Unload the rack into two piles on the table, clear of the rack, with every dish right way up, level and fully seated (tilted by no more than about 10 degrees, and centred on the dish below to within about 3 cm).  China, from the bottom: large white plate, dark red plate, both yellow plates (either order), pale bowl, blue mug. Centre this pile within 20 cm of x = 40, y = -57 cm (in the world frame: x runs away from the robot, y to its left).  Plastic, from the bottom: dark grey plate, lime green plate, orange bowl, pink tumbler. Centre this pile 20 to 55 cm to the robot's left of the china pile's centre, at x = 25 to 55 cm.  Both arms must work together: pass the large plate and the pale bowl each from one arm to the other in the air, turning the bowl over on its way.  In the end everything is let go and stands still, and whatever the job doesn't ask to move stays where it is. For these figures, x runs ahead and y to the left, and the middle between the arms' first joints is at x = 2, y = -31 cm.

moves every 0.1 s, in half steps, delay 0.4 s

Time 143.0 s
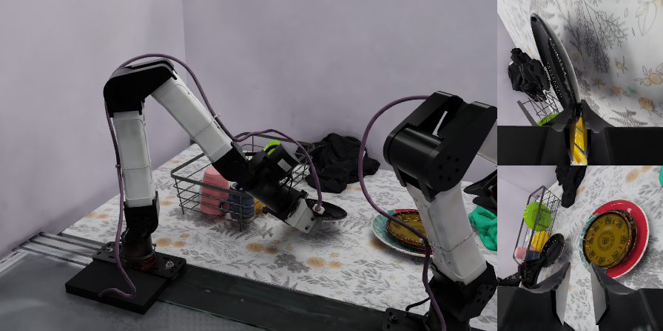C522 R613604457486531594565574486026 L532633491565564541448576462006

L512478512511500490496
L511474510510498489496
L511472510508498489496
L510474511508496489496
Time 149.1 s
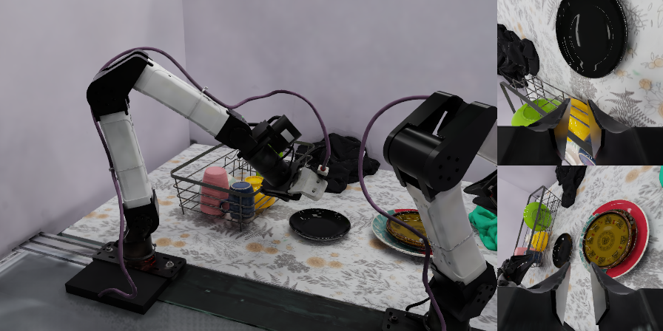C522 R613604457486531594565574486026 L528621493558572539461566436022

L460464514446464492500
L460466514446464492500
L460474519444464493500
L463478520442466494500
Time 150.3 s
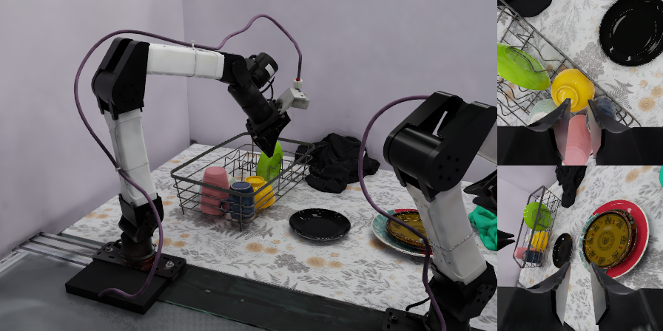C522 R613604457486531594565574486026 L516603516553580529523519405022

L478500537440466484500
L478504537439466482500
L479508532443468482500
L484508523448474483500
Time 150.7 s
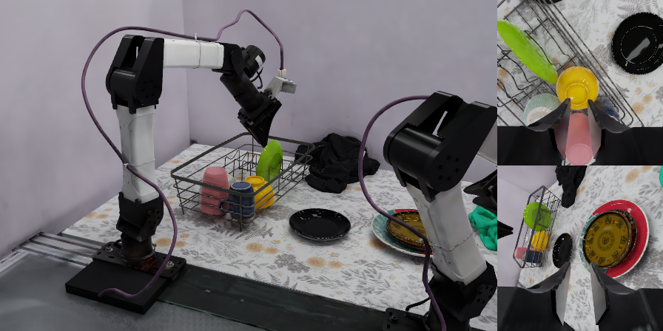C522 R613604457486531594565574486026 L512602528554581523542499409022

L490504507456480485500
L499502498460484486500
L503502492465488487500
L503504492468490488500
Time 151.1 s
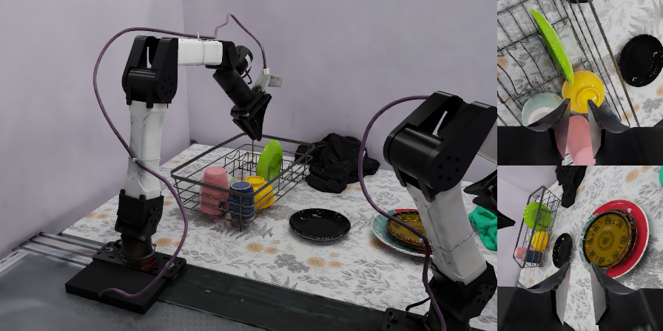C522 R613604457486531594565574486026 L509604540555582518557479421022

L502504490471492489500
L504504485473494490500
L507504481476496491500
L510502478479498492500
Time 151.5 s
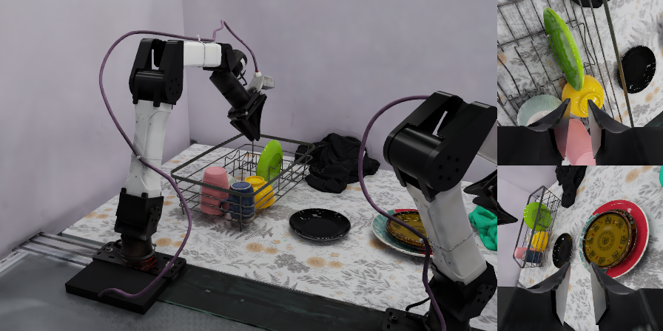C522 R613604457486531594565574486026 L508606545557581515563469429022

L513504481481498493500
L511502482483498492500
L511498482485500492500
L510494480487500491500
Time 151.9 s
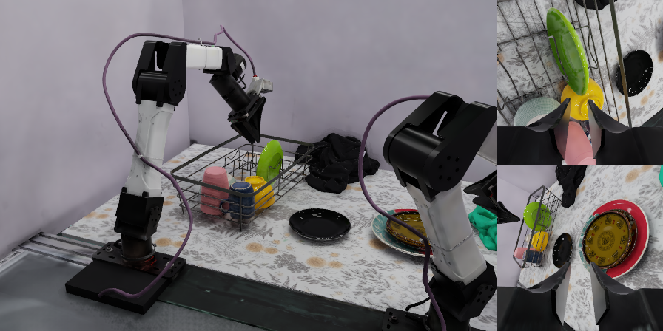C522 R613604457486531594565574486026 L508608546557581512565464433022

L510494480488502493500
L510496478486502493500
L509496476486502493500
L505496478486502493500
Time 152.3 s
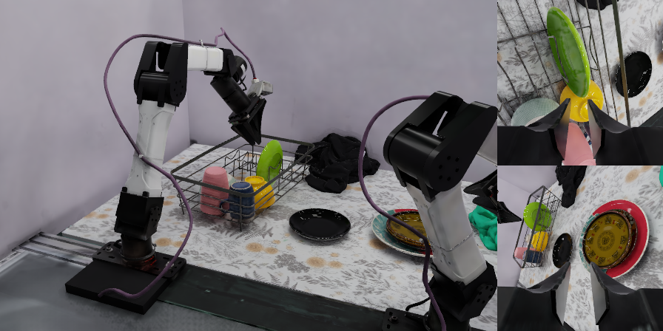C522 R613604457486531594565574486026 L509609547557581512566463435022

L502496481489502496500
L500498485490502498500
L498500492
hold
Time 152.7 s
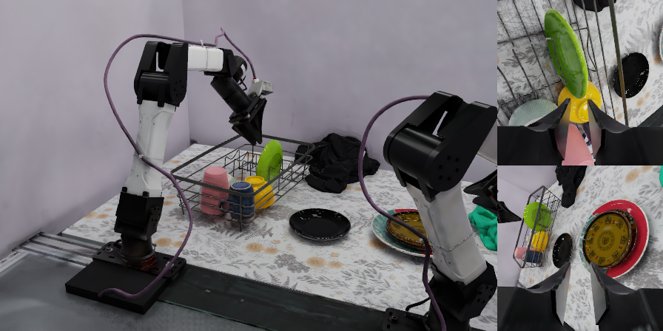C522 R613604457486531594565574486026 L510609546559580511565461435022

hold
L497498504
L497498504
L498498505
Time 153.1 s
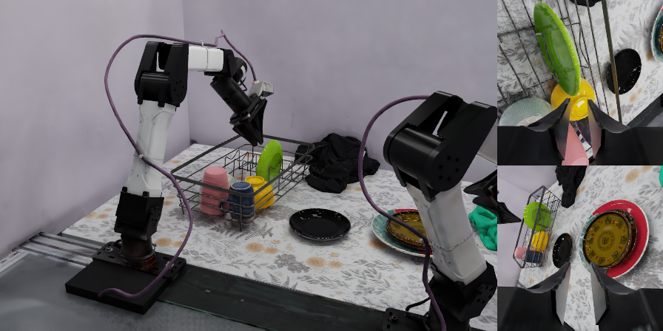C522 R613604457486531594565574486026 L510609544560580506564457436022

hold
hold
hold
hold
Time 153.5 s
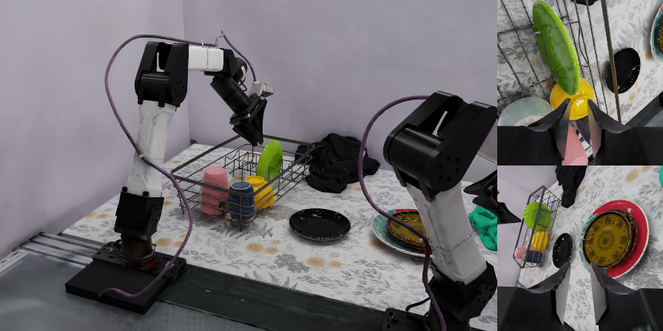C522 R613604457486531594565574486026 L510609543560580506564456437022

hold
L509516505
L520526504
L522530505
L527534505
L523536502
L524538500
L521536497
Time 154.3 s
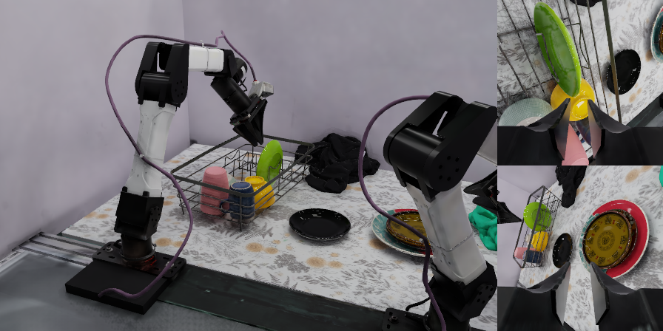C522 R613604457486531594565575486026 L511609544560580506564456437022

L519534498
L518532496
L518532496
L520534495
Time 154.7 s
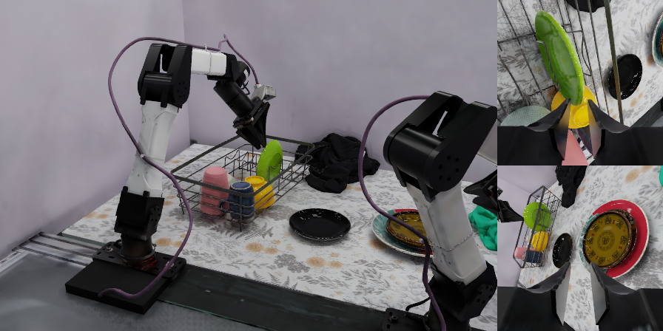C522 R613604457486531594565575486026 L513612546561579507564456437022

L515532495
L511528495
L506524495
L505520496
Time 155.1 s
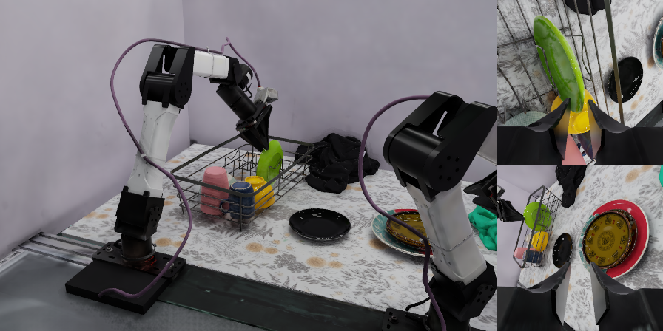C522 R613604457486531594565575486026 L515614546561579507564456437022

L504520494
L504520494
L504518494
L505510496
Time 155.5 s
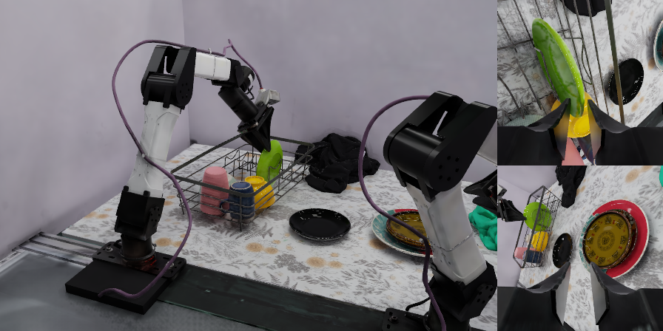C522 R613604457486531594565575486026 L516615546561579506564455437022

L502504499
hold
hold
hold
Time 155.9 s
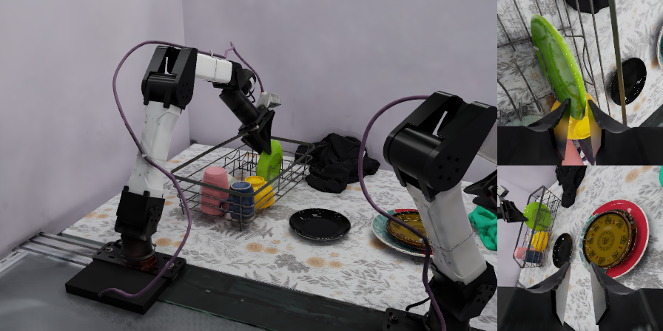C522 R613604457486531594565575486026 L516617546560580506564456437022

hold
L499498498500498500478
L500498500500498500478
L500496500502500499487
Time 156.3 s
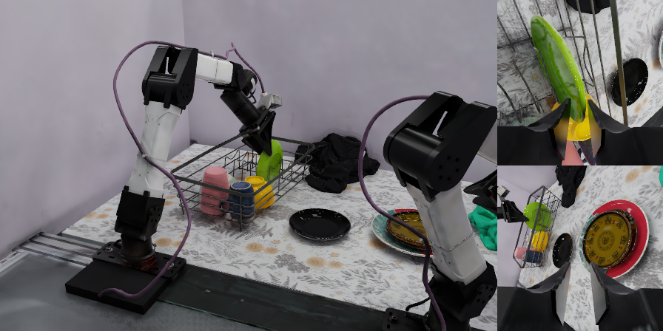C522 R613604457486531594565575486026 L516618546560580507564457437022

L500496500502500499495
L500466496507500497495
L501438493513500494495
L499408487523502487495
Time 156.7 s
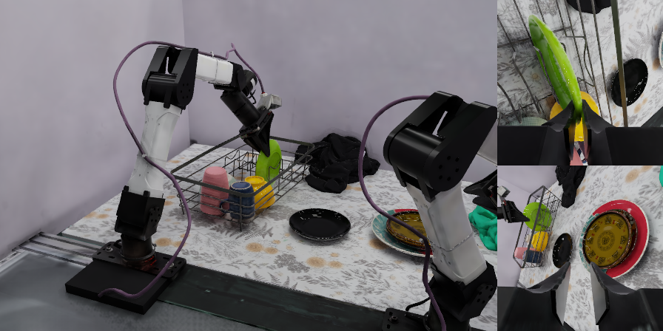C522 R613604457486531594565575486026 L516618545560580507565457437007

L499380483534502482495
L497364479544504475495
L500360485553506471495
L504376489554510473495
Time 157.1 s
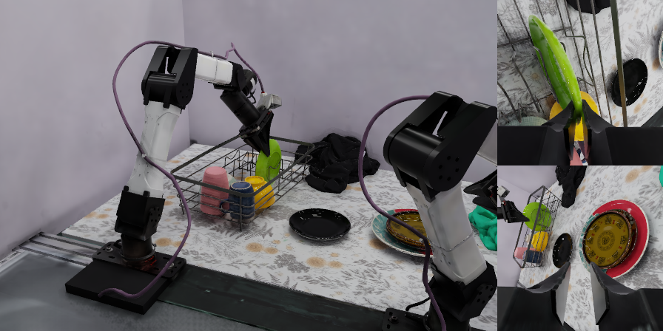C522 R613604457486531594565575486026 L516617545560580508565457437007

L507392492553514477495
L512414492553522486495
L515430489553528495495
L518448483554532506495
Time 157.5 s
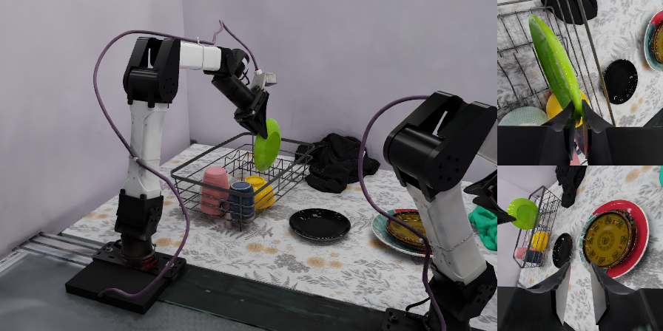C522 R613604457486531594565575486026 L514601541566572520561463430007

L518458478554534512495
L519470469556536516495
L517478466555536518495
L518484458558534519495
